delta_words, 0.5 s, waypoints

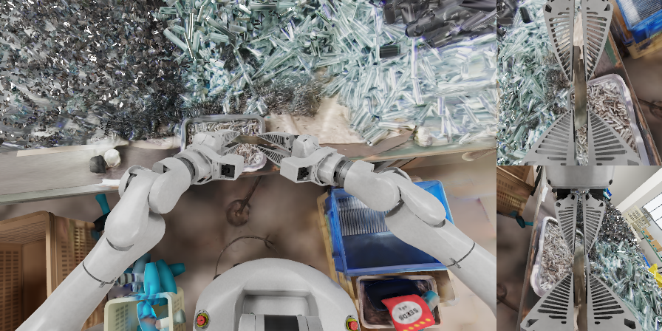R 23 708 288, -67 53 51, 8 -64 76, 21. L -55 712 297, 36 73 58, -9 64 -76, 22. Camera 796, -2 95 30, 100 2 0

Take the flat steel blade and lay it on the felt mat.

R up 1 away 1 tipaway 0 open 15 L left 1 cw 1 close 5
